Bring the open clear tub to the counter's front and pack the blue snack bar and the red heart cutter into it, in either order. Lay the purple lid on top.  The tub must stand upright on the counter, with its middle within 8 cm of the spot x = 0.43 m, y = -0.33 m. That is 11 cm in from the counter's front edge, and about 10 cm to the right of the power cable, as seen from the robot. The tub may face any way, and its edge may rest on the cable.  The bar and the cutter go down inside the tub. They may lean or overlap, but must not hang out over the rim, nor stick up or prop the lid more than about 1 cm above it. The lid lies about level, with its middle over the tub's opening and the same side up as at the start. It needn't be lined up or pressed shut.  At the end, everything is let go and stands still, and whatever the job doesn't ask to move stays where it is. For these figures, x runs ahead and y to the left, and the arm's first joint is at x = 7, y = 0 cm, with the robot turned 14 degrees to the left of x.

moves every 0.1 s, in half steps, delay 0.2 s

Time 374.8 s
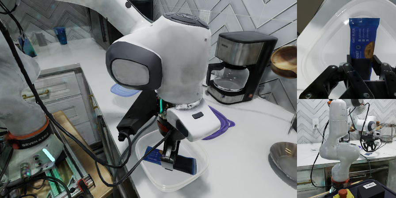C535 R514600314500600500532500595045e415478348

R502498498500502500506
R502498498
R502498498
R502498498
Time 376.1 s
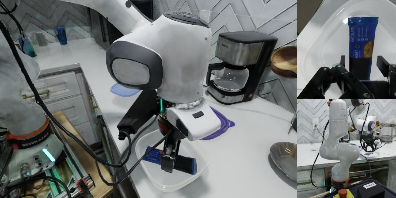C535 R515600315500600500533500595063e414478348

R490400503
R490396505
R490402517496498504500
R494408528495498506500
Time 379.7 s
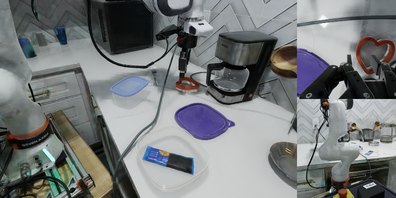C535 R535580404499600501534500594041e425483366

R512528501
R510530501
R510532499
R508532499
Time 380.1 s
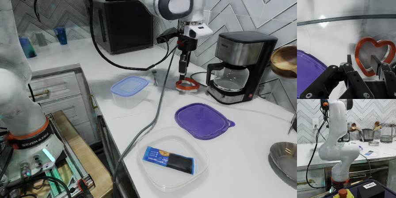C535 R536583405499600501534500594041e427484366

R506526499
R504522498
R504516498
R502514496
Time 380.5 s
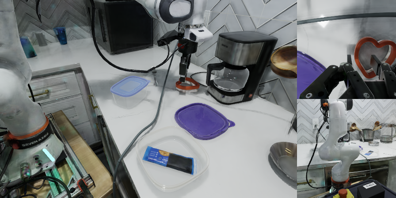C535 R536585405499600501534500594041e428484367

R502514496
R502514496
R502512496
R502510496
R502506496
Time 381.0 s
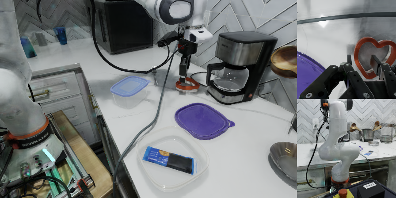C535 R536586406499600501534500594041e428485367

R503502494
R500498496
R500498496
hold
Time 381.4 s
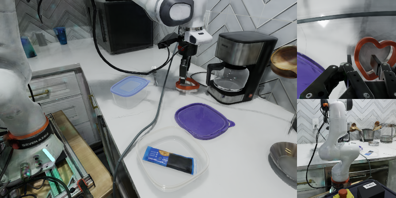C535 R537588406499600500534500594041e429485367

hold
R498512496500514500500
R499524494500524500500
R499528494500524500500
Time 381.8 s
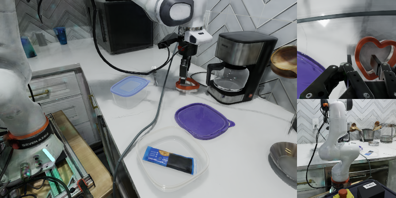C535 R537588405500600499534501594041e429485367

R499532494500516500500
R501530494500508500500
R501526494
R503524494
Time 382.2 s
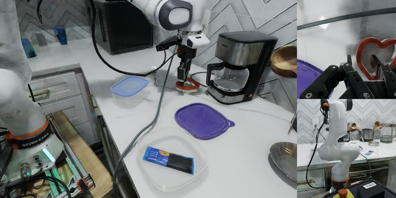C535 R536591405500600500543500590041e429485367

R503518494
R503518494
R503520494
R503520494
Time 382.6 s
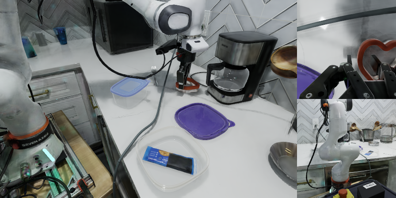C535 R536594405500600500544500590041e430486368

R503514494
R502510496
R504504496
R502502496
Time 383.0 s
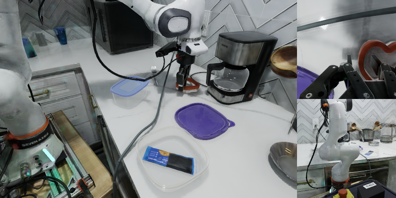C535 R536596405500600500544501590041e431486368

R502502496
R502502496
R502502496
R502502496
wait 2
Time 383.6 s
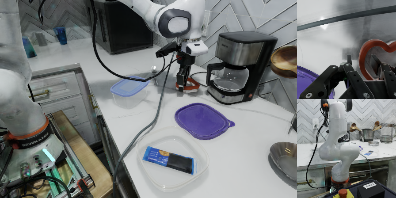C535 R536597404500600499544501590041e431486368

hold
hold
hold
hold
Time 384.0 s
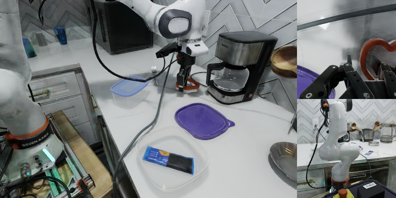C535 R536597404500600499544501590041e431486368

hold
hold
R502500502502500500460
R500500502502500500460
R500500502502500500461
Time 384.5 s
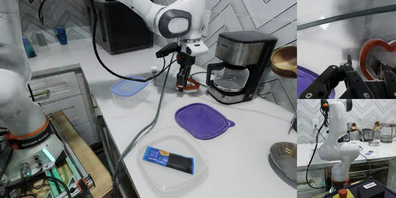C535 R536597404500600499544501590040e431486368

R500500502502500500471
R500500502502500500481
R500500502502500500491
R498500502502500500491
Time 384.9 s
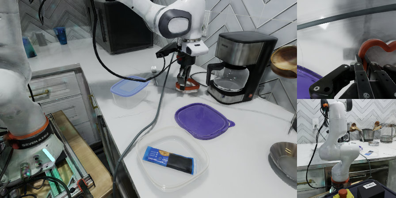C535 R537597404500600499544501590009e431486368

R500500500500498500491
hold
hold
hold
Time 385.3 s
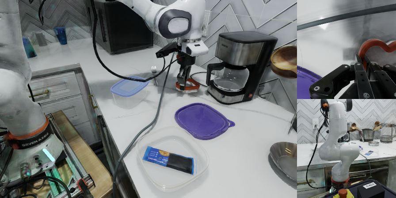C535 R536597404500600500545500590009e431486368

hold
R500480500
R500460500
R498432500
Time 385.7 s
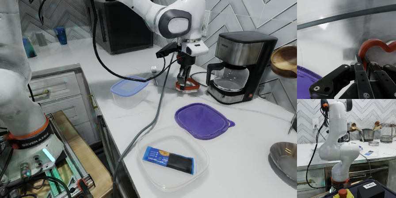C535 R536597404500600500544500590009e431486368

R496408498
R487394487
R482390478
R474408454
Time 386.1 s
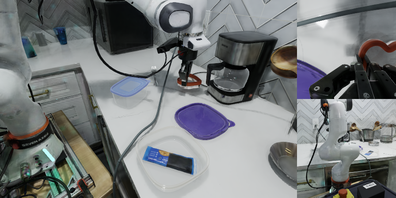C535 R538590405502600500544499590009e429485367

R468428433
R461452414
R456470404
R449482399
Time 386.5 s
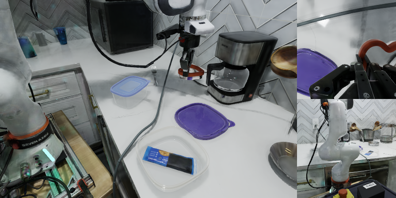C535 R537578400502600500544499590009e424482365

R445488401
R444490403
R444490405
R448490405
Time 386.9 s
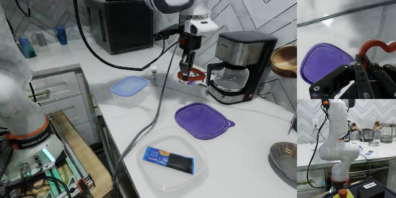C535 R534576386501600500544500590009e419480361

R450490407
R452490407
R454490408
R456492406
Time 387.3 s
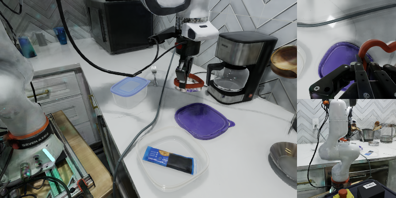C535 R529576372499600500544500590009e414478357

R458492406
R458492406
R458492406
R458492404
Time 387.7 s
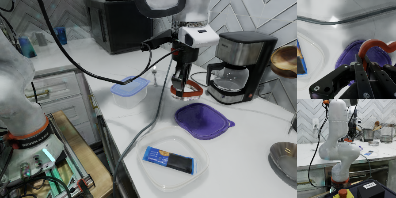C535 R524576358499600501544500590009e409476354

R458492404
R459492402
R461492402
R461494400
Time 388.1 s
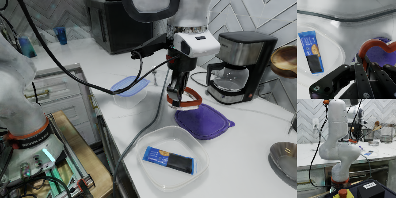C535 R520575345499600502544498590009e405476351

R461494400
R461494400
R461494402
R461496402
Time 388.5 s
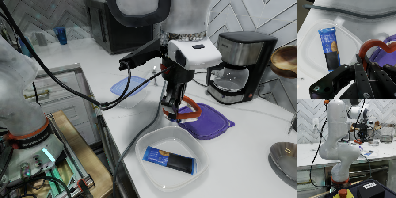C535 R515575331500600503545498590009e402475349

R462498406494500499491
R468498429494500499491
R473502439494498499491
R476504450494498499491
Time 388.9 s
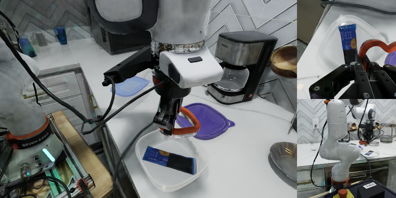C535 R511576318500600503545498589009e401475347

R478506452494498499491
R478508454494498501491
R481506462494498501491
R487508469492498501491
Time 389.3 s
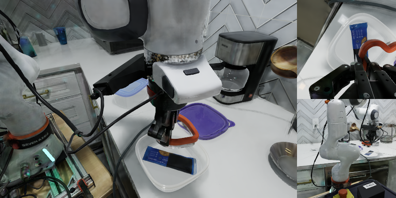C535 R509577311500600503545497589009e400475346

R490512475492498501491
R490514477492500501491
R490516475494500501491
R490518473494500501491
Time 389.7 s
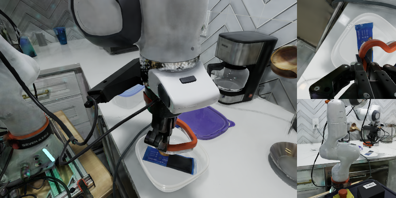C535 R508578309501600503544497590009e400475346

R490516473494498501491
R492510477494498501491
R494506481494498501491
R495502486494500501491
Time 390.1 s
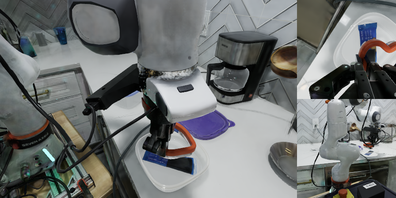C535 R507581307501600503545497590009e401475346

R495500486494500501491
R495500486494500501491
R495500486494500501491
R495500488494500501491
R497500492
hold
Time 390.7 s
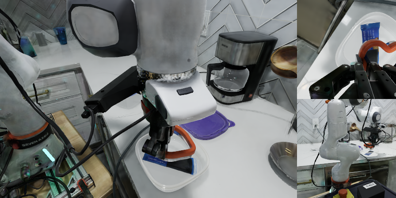C535 R507581306500600502544498590009e401475346

hold
hold
hold
hold
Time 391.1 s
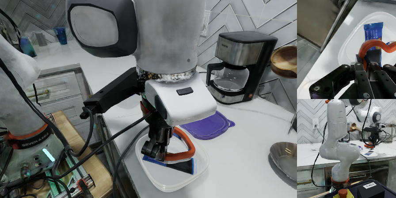C535 R506581305500600500544500590009e401475346

hold
hold
hold
R499514506
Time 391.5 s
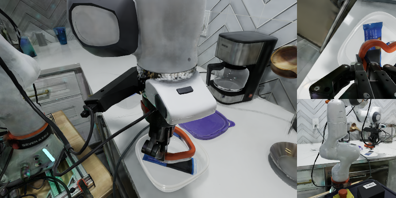C535 R506581305500600500544500590008e401475346

R501528510
R501528510
R501532508
R502532504
R504530504
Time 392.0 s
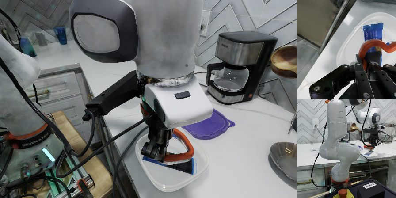C535 R506584306500600499544500590009e401475346

R504528504
R504518504
R504516504
R506516505
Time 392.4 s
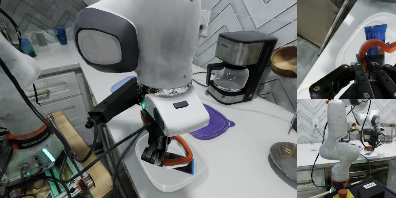C535 R506588306500600499544501590009e403475346

R506514505
R506516505
R505516507
R505512507
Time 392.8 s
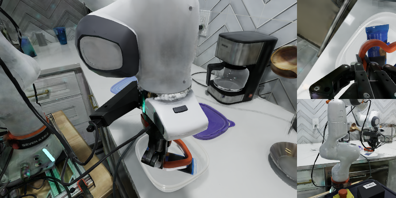C535 R506590306500600498544502590008e404476346

R505508507
R505504507
R505504507
R505502507
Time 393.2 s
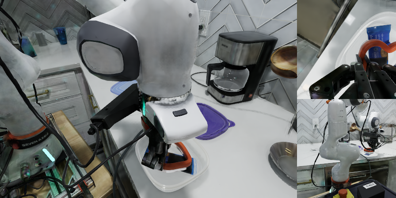C535 R506592306499600498544502590008e405476346

R503502506
R504502504
R504500502
hold
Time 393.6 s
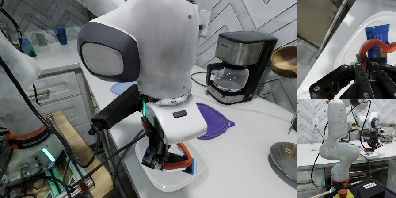C535 R506592306500600499545501589008e405476346

hold
R502498500500498500523
R500498498500500500523
R500498498500500500523
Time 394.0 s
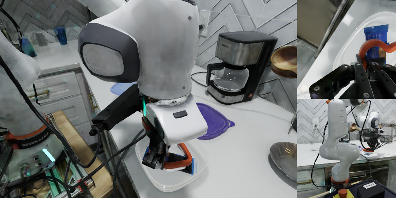C535 R506592307500600500544500590009e405476346

R500498498500500500514
hold
hold
hold
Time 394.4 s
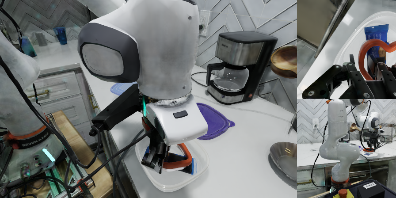C535 R506592307500600500544500590032e405476346

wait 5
R500482500
R500464500500496500500
R503442512500486502500
R502424526500478502500
R508426549500468502500
R510432563500464502500
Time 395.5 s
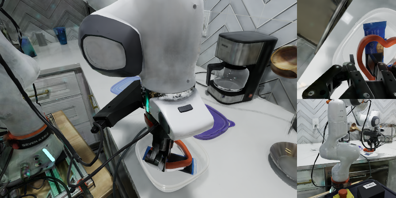C535 R508588307501600500541500591032e405476346

R514450573498460504500
R517466578498460504500
R519478580498462504500
R521486580498464504500
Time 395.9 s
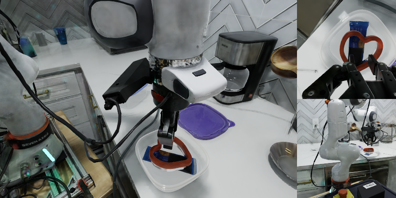C535 R512580316502600501524498597032e402475347

R523490578497466506500
R525494579497468506500
R529498579497470506500
R531500579498470504500
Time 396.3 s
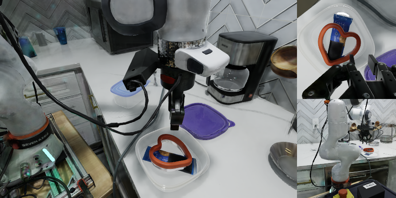C535 R517577329502600501506499600032e403475349

R531500579500470504500
R531500579500470504500
R533500579500470504500
R533500579499470506500
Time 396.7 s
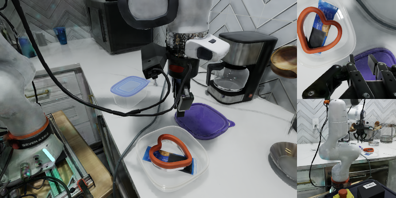C535 R522577341502600500490500600032e406476351

R533502579499470506504
R533504579497468506500
R535508577498466504505
R533512579498464504500
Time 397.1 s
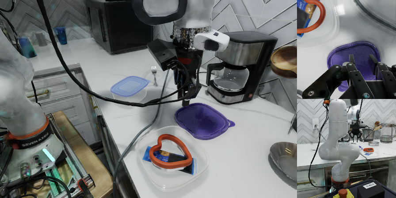C535 R527577354502600500474500597034e411477353

R533520577500464504500
R532524571500466504500
R526520550500474504500
R523526538500486504500
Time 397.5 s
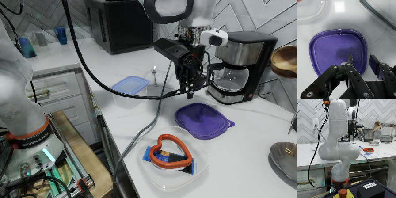C535 R532579366502600500457501590038e416478357

R520528528500494502500
R516530526
R514528523
R514520519
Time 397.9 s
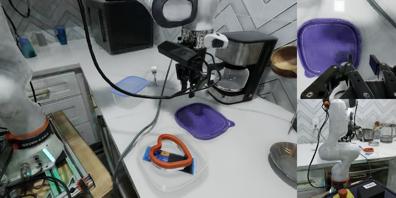C535 R534584372500600500450500586038e421480359

R511518515
R509516511
R509518509
R507518507
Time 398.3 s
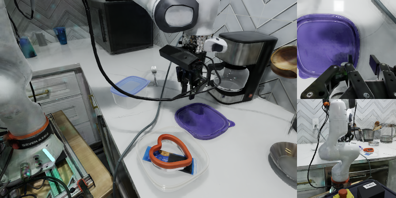C535 R535587374499600500449500586038e423481361

R507520509
R505518509
R503512506
R503506506
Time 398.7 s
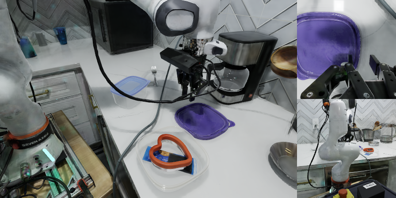C535 R536589375499600500449500586038e425482361

R502502504
R501502506
R501502506
R500502504
hold
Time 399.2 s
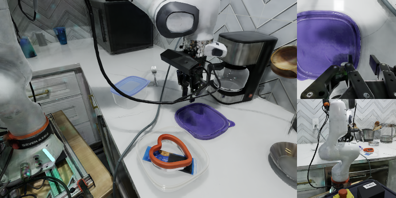C535 R536590375500600500449500586038e425482361

hold
R498502496
R498502496
hold
